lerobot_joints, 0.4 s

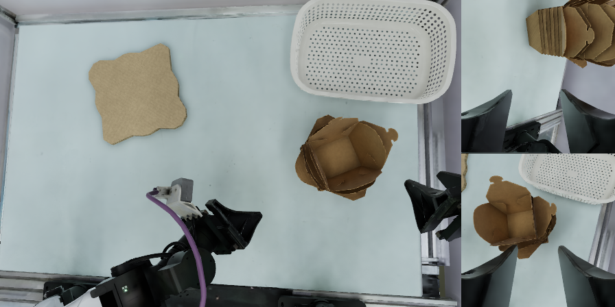R joints -42 84 97 -66 -51 -33, 310 -422 333, 80 32 -50, 27 -95 -18, 50. L joints -65 100 82 -23 -22 -83, 237 -134 208, 64 -48 -60, 18 -66 72, 60. Camera 295 -193 872, 10 13 -99, 2 -99 -13
{"right_j1.pos": -41.9, "right_j2.pos": 83.7, "right_j3.pos": 96.6, "right_j4.pos": -65.6, "right_j5.pos": -50.6, "right_j6.pos": -33.1, "right_grip.pos": 57, "left_j1.pos": -65.4, "left_j2.pos": 100.2, "left_j3.pos": 81.9, "left_j4.pos": -22.8, "left_j5.pos": -22.4, "left_j6.pos": -83.2, "left_grip.pos": 68}

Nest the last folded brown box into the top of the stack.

{"right_j1.pos": -41.8, "right_j2.pos": 83.3, "right_j3.pos": 96.4, "right_j4.pos": -67.2, "right_j5.pos": -51.4, "right_j6.pos": -34.4, "right_grip.pos": 57, "left_j1.pos": -65.4, "left_j2.pos": 100.0, "left_j3.pos": 82.2, "left_j4.pos": -22.4, "left_j5.pos": -22.5, "left_j6.pos": -83.2, "left_grip.pos": 69}
